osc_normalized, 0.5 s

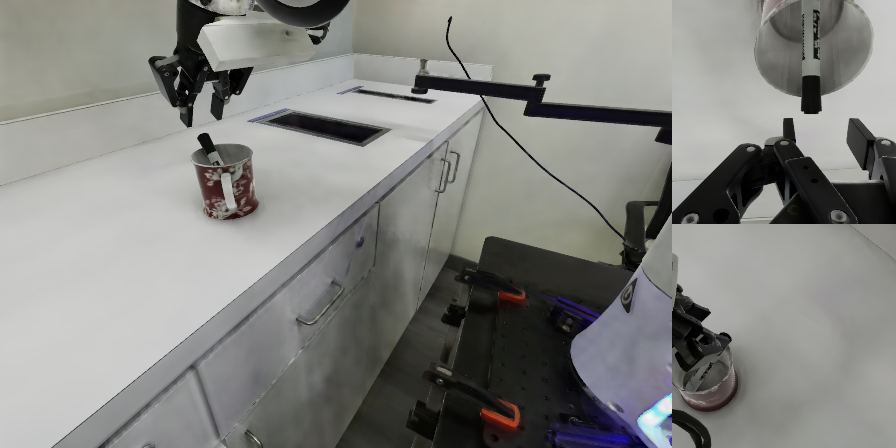R 622 -6 149, 47 -13 -88, 27 96 0, 45. Camera 218 371 290, 36 -76 -54, -90 -44 1

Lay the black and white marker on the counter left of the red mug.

[-0.001, -0.003, 0.001, 0.000, 0.000, 0.000, -0.03]
